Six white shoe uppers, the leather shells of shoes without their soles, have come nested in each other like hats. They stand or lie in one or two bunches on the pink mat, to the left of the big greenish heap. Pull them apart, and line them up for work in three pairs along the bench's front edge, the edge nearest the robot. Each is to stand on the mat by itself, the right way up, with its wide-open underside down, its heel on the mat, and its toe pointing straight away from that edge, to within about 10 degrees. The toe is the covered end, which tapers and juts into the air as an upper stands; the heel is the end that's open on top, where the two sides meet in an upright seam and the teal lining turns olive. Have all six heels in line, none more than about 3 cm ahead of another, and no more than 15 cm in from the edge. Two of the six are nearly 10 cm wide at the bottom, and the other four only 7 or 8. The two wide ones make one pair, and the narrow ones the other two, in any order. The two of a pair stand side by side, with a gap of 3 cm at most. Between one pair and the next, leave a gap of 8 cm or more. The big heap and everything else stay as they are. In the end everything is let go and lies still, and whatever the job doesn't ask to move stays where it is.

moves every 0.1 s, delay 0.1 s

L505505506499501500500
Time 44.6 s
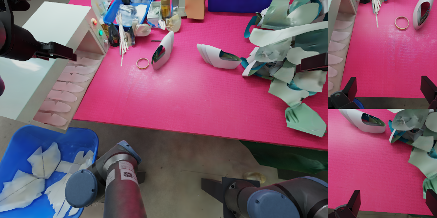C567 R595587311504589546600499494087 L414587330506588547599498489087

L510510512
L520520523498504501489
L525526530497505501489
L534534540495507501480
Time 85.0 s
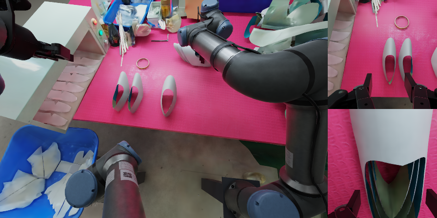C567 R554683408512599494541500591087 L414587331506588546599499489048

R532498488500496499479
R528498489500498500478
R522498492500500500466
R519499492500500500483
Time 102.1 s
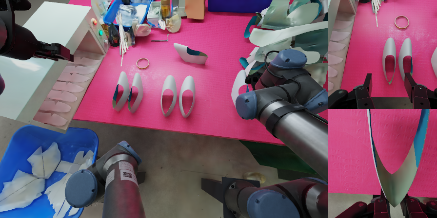C567 R586669302498598482599500487020 L414587331506588546599499489048

R500530494
R500523497
R500516500
R500516500
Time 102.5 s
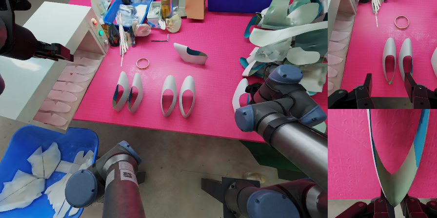C567 R586678301498598482599500486020 L414587331506588546599499489048

R500510499
R500505499
R500501499500500500528
R500501500500500500528
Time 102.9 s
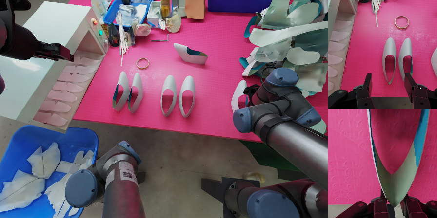C567 R586680301498598482599500486020 L414587331506588546599499489048

R500501500500500500528
R500501500499500500519
R500500500500500500506
hold
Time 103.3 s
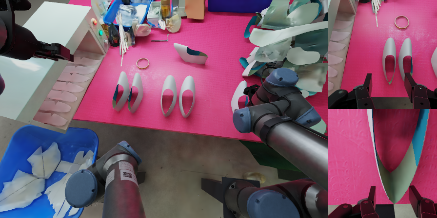C567 R586681301498598482599500486048 L414587331506588546599499489048

hold
hold
hold
R500492500
R500483500
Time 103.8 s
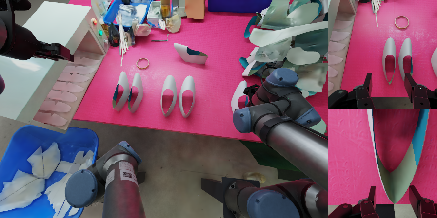C567 R586680301498598482599500486048 L414587331506588546599499489048

R500465501
R499454502
R495444516501495501500
R491442529502491501500
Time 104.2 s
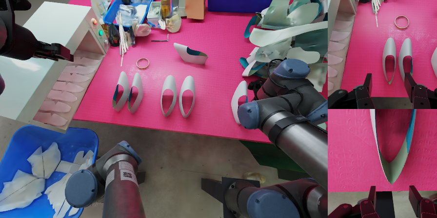C567 R586665302498598482599500487048 L414587331506588546599499489048

R484455550505483501500
R480471560507479501500
R477485568508475501500
R478486569508476502500
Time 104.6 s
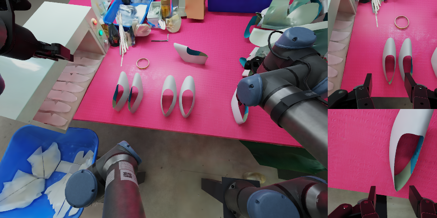C567 R580653319499599488600501508048 L414587331506588546599499489048

R477489570508476502500
R477490570507477502500
R477492570507476502500
R477493570507476502500
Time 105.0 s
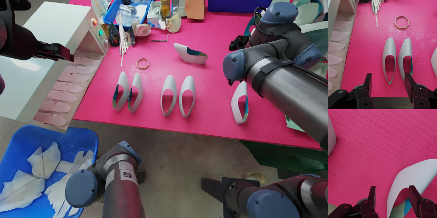C567 R572649345499600498593502537048 L414587331506588546599499489048

R476495570507476504500
R475496570506476505500
R476498570505476506500
R477499570505476506500
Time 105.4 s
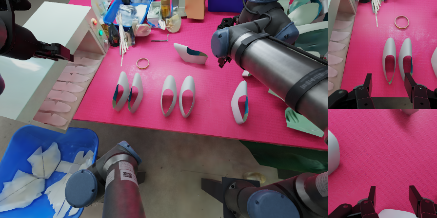C567 R563646370494600505577502564048 L414587331506588546599499489048

R477501569505476506500
R477501568505476505500
R480502559505479505500
R483501552504482504500
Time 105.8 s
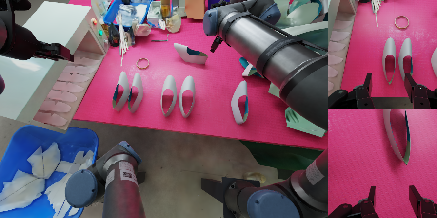C567 R555646395484598508554501584048 L414587331506588546599499489048

R489502534502488503500
R492501524501492502500
R497502509500497501500
R498501505
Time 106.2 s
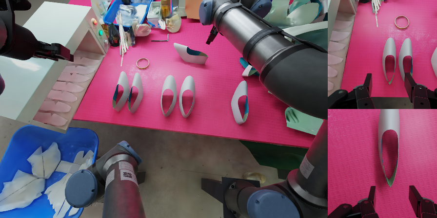C567 R550646408479597509541501591048 L414587331506588546599499489048

hold
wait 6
R502510499498500496500
R504520498496500492500
R506539497493500483500
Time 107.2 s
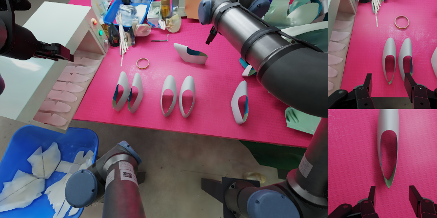C567 R551650408484598506540501591048 L414587331506588546599499489048

R508551496490501478500
R509559495489501476500
R510559495490501478500
R508548496494500487500
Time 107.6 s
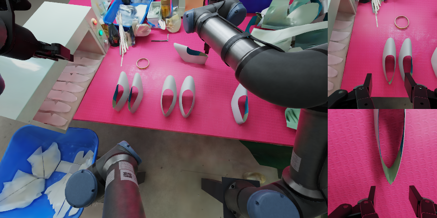C567 R554669406512599494542501591048 L414587331506588546599499489048

R506538497497500495500
R504526498
R504523498
R503512499
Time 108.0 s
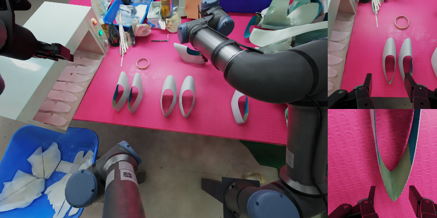C567 R555680406516598491542501591048 L414587331506588546599499489048

R502506499
hold
hold
R501501499500500500496
hold
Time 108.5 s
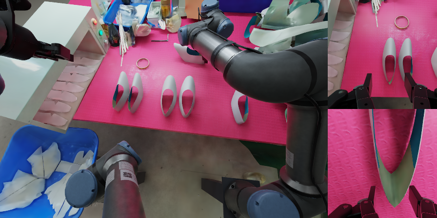C567 R556682406516598491542501591048 L414587331506588546599499489048

R500501499500500500460
R500499500501500500460
R500499500501500500460
R500499500500500500474
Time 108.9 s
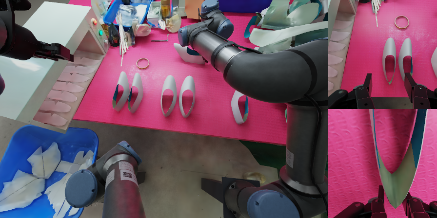C567 R556683405516598491542501591022 L414587331506588546599499489048

R500498500500500500482
R500499500500500500482
R500501499500500500482
hold
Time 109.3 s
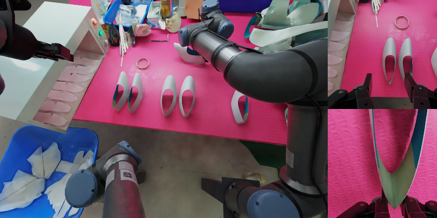C567 R556683405516598491542501591017 L414587331506588546599499489048

hold
R499493501
R499486502
R499476501
R499471501
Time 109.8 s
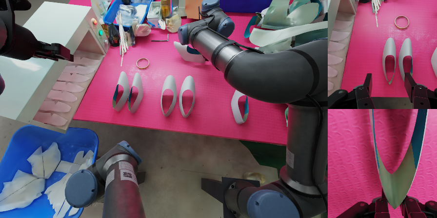C567 R556678406516598491542501591017 L414587331506588546599499489048

R499466500
R500465500
R500473500
R500481500
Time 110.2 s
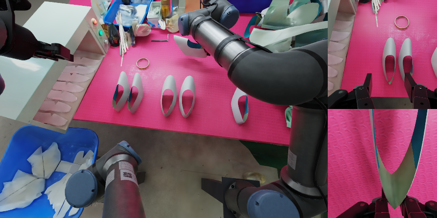C567 R556666406516598492542501591017 L414587331506588546599499489048

R500492500
R500496500
hold
hold
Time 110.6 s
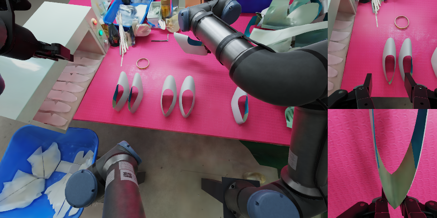C567 R556664406516598492542501591017 L414587331506588546599499489048

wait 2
R501501491500503500490
R502501483500506500490
R503501466500512500490
R503501457500515500490
